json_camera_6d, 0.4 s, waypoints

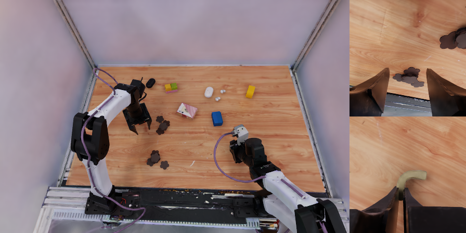R 258 146 989, -30 -32 90, 91 -39 16, 9. L -149 56 1021, 6 49 87, 91 -38 15, 52. Camera 973, -5 -51 -86
{"right": {"position": [0.258, 0.146, 0.989], "rotation": [-0.294, -0.864, -0.409, 0.908, -0.386, 0.161], "gripper": 0.009}, "left": {"position": [-0.149, 0.056, 1.021], "rotation": [-0.408, -0.783, 0.470, 0.911, -0.384, 0.152], "gripper": 0.052}}

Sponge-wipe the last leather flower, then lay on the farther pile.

{"right": {"position": [0.260, 0.157, 1.000], "rotation": [-0.293, -0.862, -0.413, 0.909, -0.386, 0.160], "gripper": 0.000}, "left": {"position": [-0.213, 0.073, 1.008], "rotation": [-0.252, -0.882, 0.399, 0.967, -0.243, 0.074], "gripper": 0.052}}
